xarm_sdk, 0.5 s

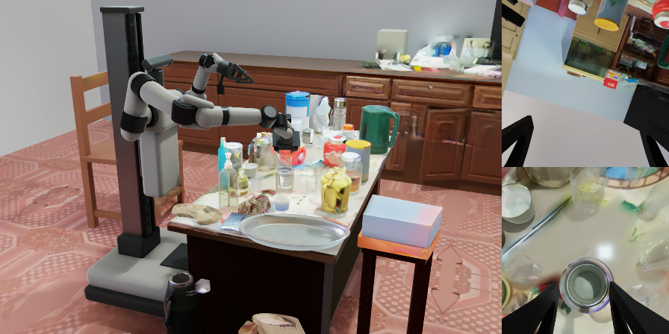R 490 76 174, -22 62 -76, 94 33 0, 43. L 274 255 404, 93 1 -36, -13 94 -31, 89. Camera 1005 -1714 786, -32 88 -34, 94 34 0
right.set_servo_cartesian([489.6, 75.9, 173.6, -180.0, -40.8, 109.5])
right.set_gripper_position(402)
left.set_servo_cartesian([273.8, 255.3, 403.9, -138.7, 61.6, -134.6])
left.set_gripper_position(842)

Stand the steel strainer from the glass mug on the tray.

right.set_servo_cartesian([490.9, 86.8, 154.0, -180.0, -41.3, 109.1])
right.set_gripper_position(847)
left.set_gripper_position(840)
